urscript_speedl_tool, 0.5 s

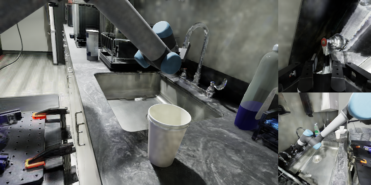R 237 222 916, 50 64 58, -31 76 -58, 28. Camera 290, 4 40 92, 99 -11 0

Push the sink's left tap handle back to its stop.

speedl(in_tool([0.010, -0.025, 0.040, -0.02, 0.36, 0.60]), a=5)
rq_move(172)
